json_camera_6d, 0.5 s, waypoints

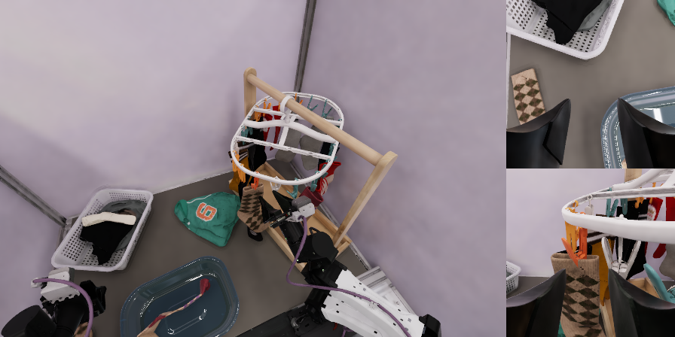R 48 83 661, -44 -85 29, 87 -32 37, 42. L -451 345 617, -26 -32 91, 95 -23 20, 49. Camera 916, 0 -68 -73
{"right": {"position": [0.048, 0.083, 0.661], "rotation": [0.225, -0.411, -0.884, 0.872, -0.320, 0.371], "gripper": 0.042}, "left": {"position": [-0.451, 0.345, 0.617], "rotation": [-0.147, -0.921, -0.362, 0.953, -0.230, 0.197], "gripper": 0.049}}

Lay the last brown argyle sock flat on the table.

{"right": {"position": [0.048, 0.083, 0.661], "rotation": [0.227, -0.410, -0.883, 0.871, -0.320, 0.372], "gripper": 0.042}, "left": {"position": [-0.315, 0.248, 0.624], "rotation": [-0.053, -0.691, -0.721, 0.988, 0.069, -0.139], "gripper": 0.050}}
